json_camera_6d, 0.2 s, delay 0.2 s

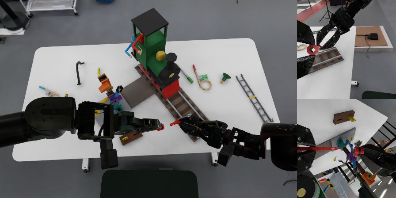R 125 86 743, -85 -27 46, 7 -91 -40, 8. L 29 97 670, 78 15 61, -62 34 71, 23. Camera 856, -1 -39 -92
{"right": {"position": [0.125, 0.086, 0.743], "rotation": [-0.528, 0.308, -0.792, 0.073, -0.912, -0.403], "gripper": 0.008}, "left": {"position": [0.029, 0.097, 0.670], "rotation": [0.096, 0.929, -0.357, -0.621, 0.337, 0.708], "gripper": 0.023}}

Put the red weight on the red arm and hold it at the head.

{"right": {"position": [0.106, 0.095, 0.731], "rotation": [-0.537, 0.218, -0.815, 0.198, -0.906, -0.373], "gripper": 0.000}, "left": {"position": [0.029, 0.097, 0.671], "rotation": [0.096, 0.929, -0.358, -0.621, 0.337, 0.707], "gripper": 0.000}}
